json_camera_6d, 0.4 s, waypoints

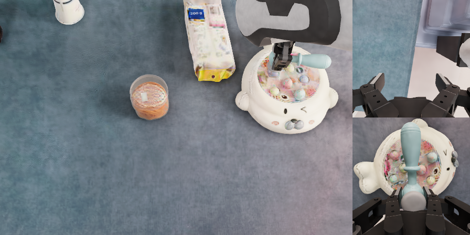R 212 -128 908, 3 46 89, -14 88 -45, 35. L -288 105 575, -1 46 89, 16 87 -46, 85. Camera 879, 0 -43 -90
{"right": {"position": [0.212, -0.128, 0.908], "rotation": [0.990, 0.109, -0.087, -0.136, 0.882, -0.452], "gripper": 0.035}, "left": {"position": [-0.288, 0.105, 0.575], "rotation": [0.987, -0.138, 0.079, 0.159, 0.875, -0.458], "gripper": 0.085}}

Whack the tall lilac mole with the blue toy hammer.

{"right": {"position": [0.212, -0.121, 0.930], "rotation": [0.988, 0.113, -0.102, -0.147, 0.881, -0.450], "gripper": 0.000}, "left": {"position": [-0.288, 0.105, 0.575], "rotation": [0.987, -0.138, 0.079, 0.159, 0.875, -0.458], "gripper": 0.085}}
